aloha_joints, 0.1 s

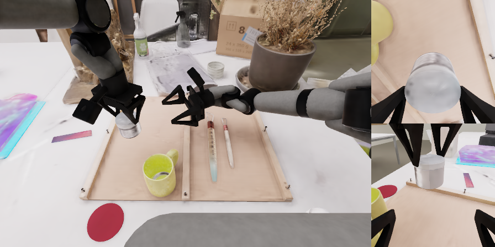R joints -57 17 -78 -59 65 -29 -72, 473 114 135, -37 92 -9, 93 38 -1, 89. L joints -95 52 -90 -92 -73 -71 -7, 416 225 166, 0 0 -100, 43 90 0, 60. Torso joints 512. Base. Camera 65 60 503, 69 1 -72, 1 -100 -1
[-1.663, 0.909, -1.567, -1.598, -1.271, -1.241, -0.126, 0.66, -0.991, 0.302, -1.357, -1.032, 1.133, -0.508, -1.259, 0.99, 0.512, 0.000, 0.000, 0.000]

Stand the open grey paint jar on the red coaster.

[-1.655, 0.891, -1.554, -1.592, -1.286, -1.243, -0.117, 0.21, -0.968, 0.281, -1.341, -1.012, 1.134, -0.518, -1.271, 0.99, 0.512, 0.000, 0.000, 0.000]
